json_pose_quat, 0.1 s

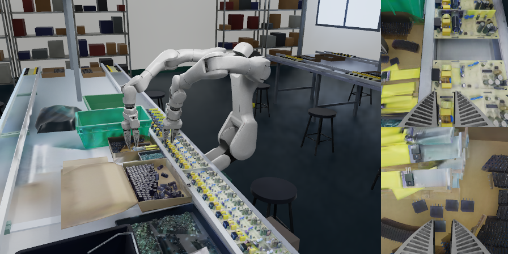R 594 -188 21, 0 0 -100, 100 6 0, 28. L 409 -66 79, 5 -39 -92, -100 0 -5, 29. Camera 912 1686 826, -32 -88 -34, -94 34 0
{"right": {"position": [0.594, -0.188, 0.021], "rotation": [0.002, 0.685, 0.729, -0.001], "gripper": 0.028}, "left": {"position": [0.409, -0.066, 0.079], "rotation": [0.122, 0.691, -0.695, 0.159], "gripper": 0.029}}

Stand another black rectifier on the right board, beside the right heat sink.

{"right": {"position": [0.600, -0.187, 0.019], "rotation": [0.002, 0.684, 0.730, -0.002]}, "left": {"position": [0.408, -0.067, 0.105], "rotation": [0.124, 0.690, -0.695, 0.159], "gripper": 0.030}}
